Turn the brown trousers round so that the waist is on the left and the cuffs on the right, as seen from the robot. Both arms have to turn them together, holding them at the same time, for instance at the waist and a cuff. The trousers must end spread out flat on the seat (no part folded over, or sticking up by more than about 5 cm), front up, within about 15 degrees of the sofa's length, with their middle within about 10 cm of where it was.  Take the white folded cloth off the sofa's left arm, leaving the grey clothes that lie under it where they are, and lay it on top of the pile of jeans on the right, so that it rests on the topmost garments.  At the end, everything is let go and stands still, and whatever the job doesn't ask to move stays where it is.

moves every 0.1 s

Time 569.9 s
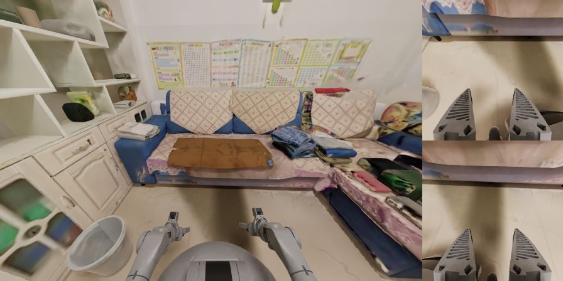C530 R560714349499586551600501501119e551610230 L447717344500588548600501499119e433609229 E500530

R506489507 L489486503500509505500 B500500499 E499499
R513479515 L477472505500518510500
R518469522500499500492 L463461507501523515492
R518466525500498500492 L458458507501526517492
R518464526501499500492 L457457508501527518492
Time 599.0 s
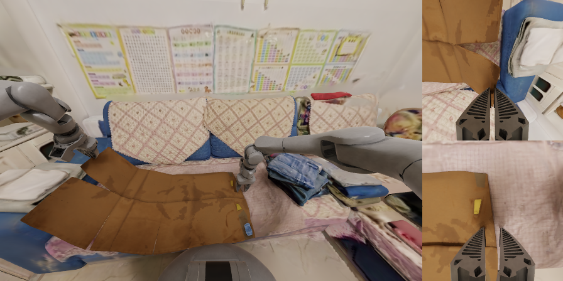C530 R554672382499599515600501505042e601554312 L347601380465583543407466490009e385522268 E500530

R502506498
R502506498
R503507497
R503507497
R503508497
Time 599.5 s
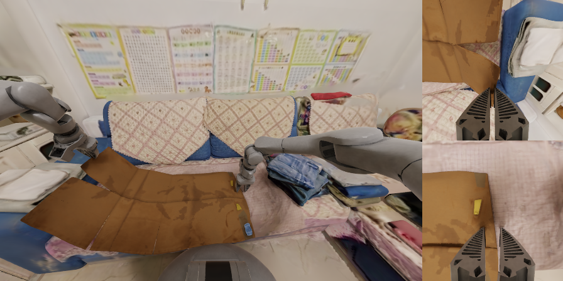C530 R553673382498599515600501505042e600554312 L347601380465583543407466490009e385522268 E500530

R500500500500500500500
R500500500
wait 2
R501502499
R501503499
R501504499
R501505499
R501506498
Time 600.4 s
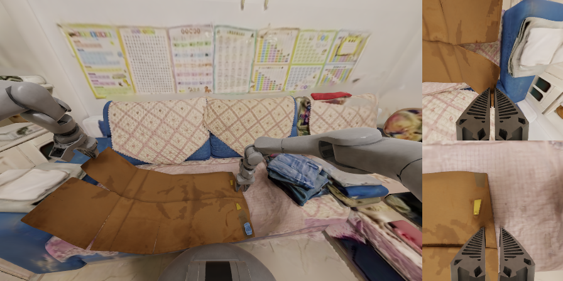C530 R553673383498599515600501505042e600555312 L347601380465583543407466490009e385522268 E500530

R501505498500500500460
R501504498500500500460
R505504497499500499478
R502504496499499499490
R502502496499500499490
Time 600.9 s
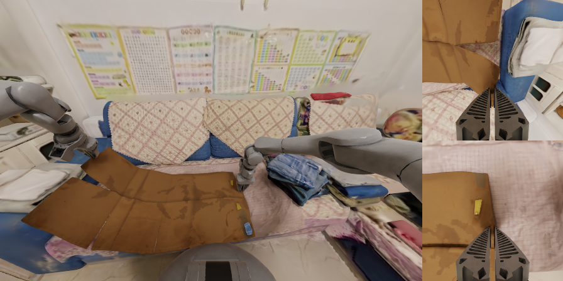C530 R553673383498599516600501505010e600555312 L347601380465583543407466490009e385522268 E500530

R502502496499500500490
R502503498
R502502498
R502502498
R502502498
R502502498
R502502499
R501502499
R501502499
R501502499
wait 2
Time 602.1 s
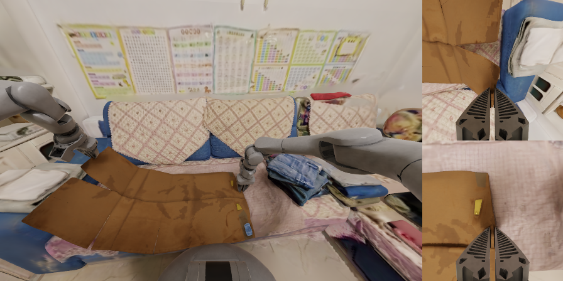C530 R554673383498599515600501505010e601554311 L347601380465583543407466490009e385522268 E500530

R497484499503499500490 L505501501
R493466499506497502490 L509502501
R487446503509497504491 L513503502
R486434507511498505491 L515503502499499500492
R483429507511499506491 L517504502
